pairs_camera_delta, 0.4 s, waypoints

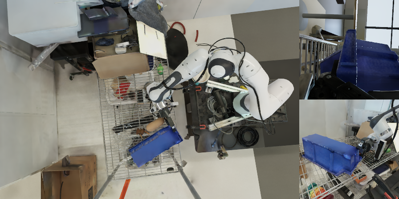R 160 208 1407, 45 89 1, 8 -2 -100, 88. Camera 1524, 0 -9 -100

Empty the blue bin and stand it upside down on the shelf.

position x=+2 y=-15 z=+9 rotation rx=+1.4 ry=+1.9 rz=-2.7 grip=+1
